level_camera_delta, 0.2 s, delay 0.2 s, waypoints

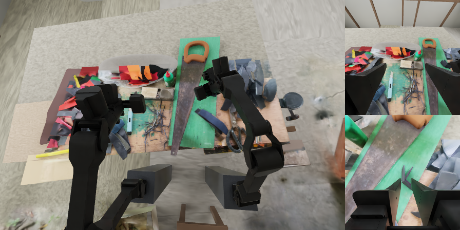R 117 707 330, -15 91 38, 93 1 36, 22. L -227 494 219, 2 63 78, 100 -2 -1, 85. Camera 778, -10 96 27, 99 10 0

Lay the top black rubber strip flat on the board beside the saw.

R487504508509571498501 L500500500500500500501
